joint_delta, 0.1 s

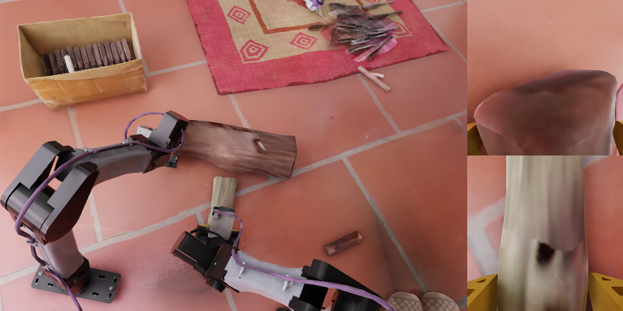R joints 73 103 49 -20 37 64, 192 -14 27, 64 4 -77, 5 -100 -1, 61. L joints -23 106 58 -6 -16 -107, 425 173 52, 63 3 -78, 78 -1 63, 90. Camera 1 1 865, 45 -2 -89, 18 -98 11

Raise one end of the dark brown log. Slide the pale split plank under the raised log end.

R493487495479503498478 L531541638306576491460
